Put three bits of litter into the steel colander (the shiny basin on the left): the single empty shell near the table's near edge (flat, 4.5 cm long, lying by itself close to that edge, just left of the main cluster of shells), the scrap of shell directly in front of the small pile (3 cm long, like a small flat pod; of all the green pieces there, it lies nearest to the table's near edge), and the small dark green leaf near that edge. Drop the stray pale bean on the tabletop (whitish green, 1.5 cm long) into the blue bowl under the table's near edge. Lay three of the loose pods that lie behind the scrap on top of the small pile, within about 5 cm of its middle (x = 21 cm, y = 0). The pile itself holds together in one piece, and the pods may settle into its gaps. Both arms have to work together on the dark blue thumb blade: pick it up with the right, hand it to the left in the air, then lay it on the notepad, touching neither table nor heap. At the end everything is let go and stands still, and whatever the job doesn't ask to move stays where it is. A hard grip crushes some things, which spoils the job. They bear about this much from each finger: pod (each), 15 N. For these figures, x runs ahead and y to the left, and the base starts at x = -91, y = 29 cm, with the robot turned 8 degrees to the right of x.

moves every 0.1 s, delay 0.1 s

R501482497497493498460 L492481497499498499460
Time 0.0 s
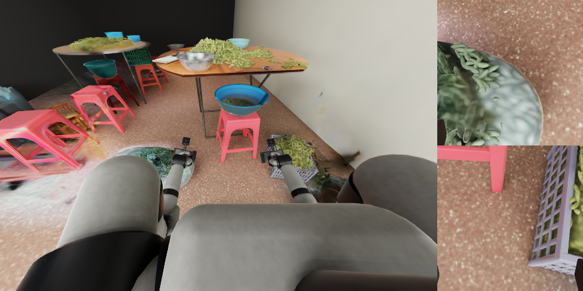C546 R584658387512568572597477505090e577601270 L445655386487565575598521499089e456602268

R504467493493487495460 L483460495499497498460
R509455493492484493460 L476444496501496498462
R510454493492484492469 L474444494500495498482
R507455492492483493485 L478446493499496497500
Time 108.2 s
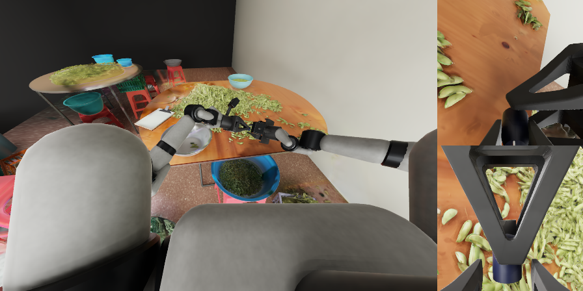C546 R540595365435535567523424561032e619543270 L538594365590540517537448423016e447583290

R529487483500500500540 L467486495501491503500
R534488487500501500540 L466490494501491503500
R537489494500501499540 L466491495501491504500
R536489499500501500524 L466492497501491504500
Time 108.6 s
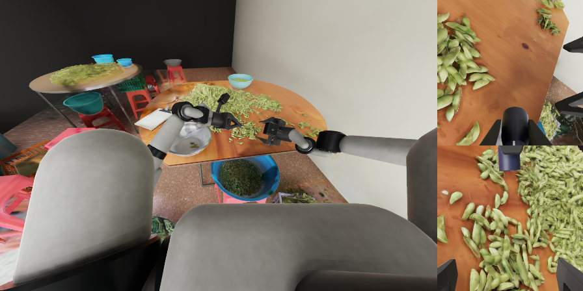C546 R550592359434535567523425562071e622535264 L526589365585543530549453427016e442586284

R534491502500500500513 L465493500501491504500
R536492505 L465494502501491503500
R521496503 L466496504501491503500
R508499501 L467496505501491504500
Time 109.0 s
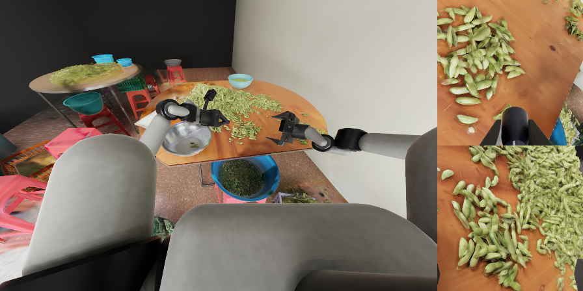C546 R562588360434534567523425561089e623530260 L511585367578546543561457434016e438587280

L466497506501491504500
L466497507501491504500
L466498507501491504500
L467498507501491503500
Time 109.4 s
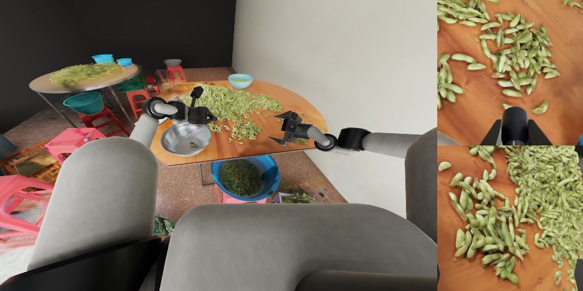C546 R563588360435535567523424561089e623530259 L497584370569549554572463442016e435587276

L467499508501491503500
L467500508501491504500
L466501509501491504500
L465501510501491504500
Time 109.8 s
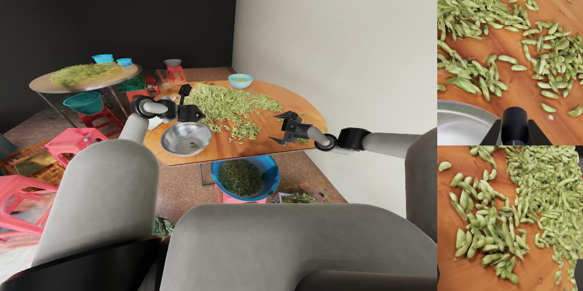C546 R563588360435535567523425561089e623530259 L484583374559550563581468451016e433586274

L464504512501490503500
L462505513502489504500
L463506512501489504500
L463506511501490504500e504505498
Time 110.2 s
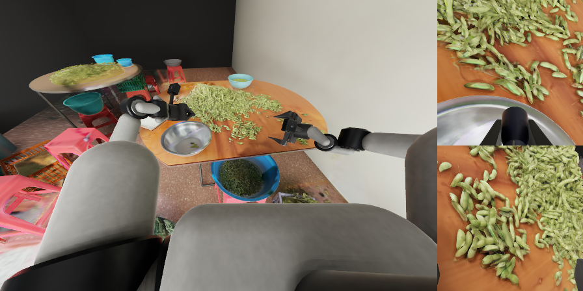C546 R563588360435535567523425561089e623530259 L471584379547551572588473461016e431586272

L463506512502490504500e506506499
L466508512501490503500
L468510511501491502500
L466507512502490503500
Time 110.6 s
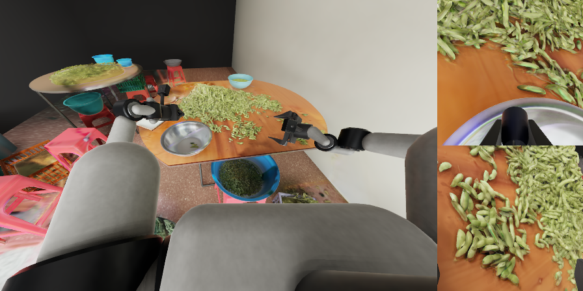C546 R563588360435535567523425561089e623530259 L457586384533552579594480473016e432587272

L465509512501490504500e505504501
L465510512501490504500e507505502
L467510512502490502500
L469509513502491502500
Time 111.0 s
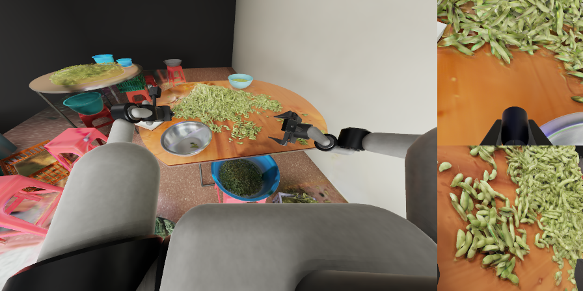C546 R563588360435535567523425562089e623530259 L443590389518551584598486487016e433588272

L467511513502490503500
L467512513502490504500
L470510513502491503500e509503508
L469510513501491503500e511503510
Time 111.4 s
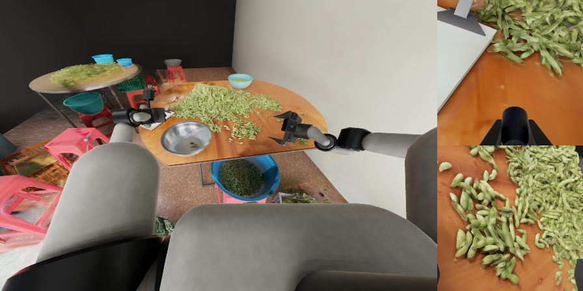C546 R563588360435535567523425562089e623530259 L429595394504549587600491501016e434589273

L471509513502491502500
L469507514503490503500
L470508514502491503500
L471510513502491503500
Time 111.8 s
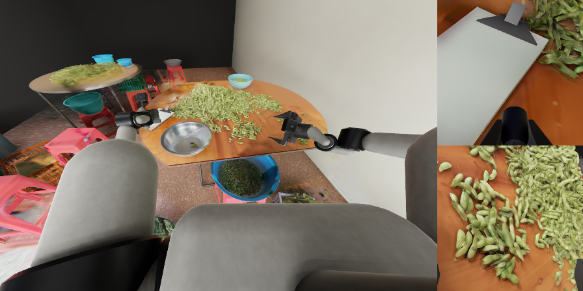C546 R563588360435535567523425562089e623530259 L416599399490547588599495514016e437589276

L470510514502490504500e512497516
L472511515502490504500e515496519
L480517517502494501500
L483519519501497500500
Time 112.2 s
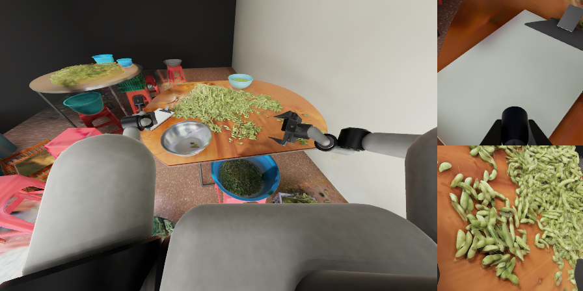C546 R563588360435535567523425562089e623530259 L403605404475543587596501528016e441587282

L491520517
L498518516
L502512510
L502509504
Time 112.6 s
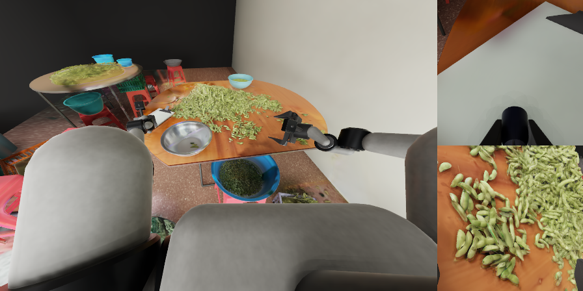C546 R563588360435535567523425562089e623530259 L398614409472543586595501530016e443583289

L503504502500501500514
L503503501500501500510
L503502500500501500505
L503501501
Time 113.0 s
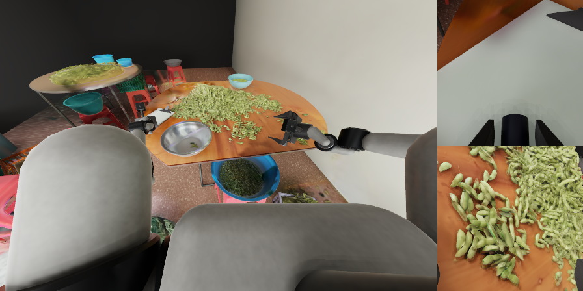C546 R563588360435535567523425562089e623530259 L398615410472542586595501530026e444582290

L502501501
L503501501
L502501500
hold
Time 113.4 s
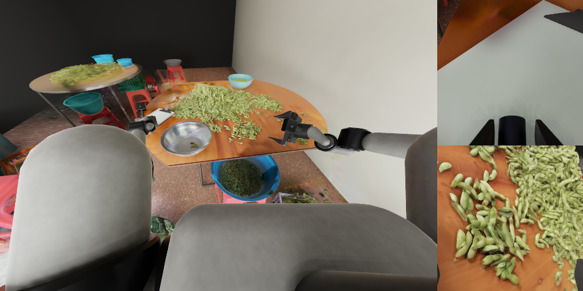C546 R563588360435535567523425562089e623530259 L399615410473542587596501529026e444582289

L503491491500500500540
L506482482500500500540
L504478479500499499540
L497481479499498500532e499515484
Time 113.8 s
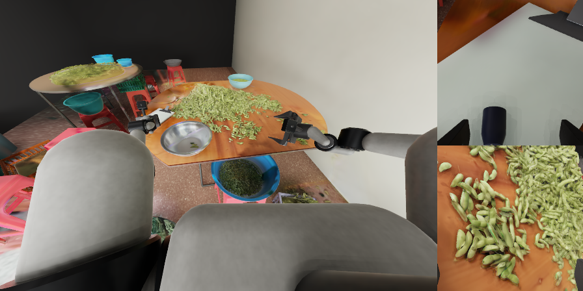C546 R563588360435535567523425562089e623530259 L403611407475542587596501528064e443586285

L499484483500499500520e503513488
L501491491500500500509
L503495493
L501492492
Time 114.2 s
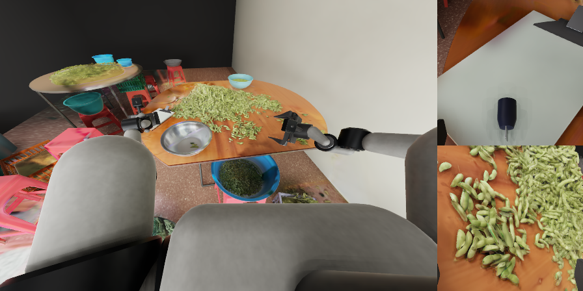C546 R563588360435535567523425562089e623530259 L403605402474543587596501528089e443590281

L499489492
L499490493e505505497
L498492493e506506498
L500493494
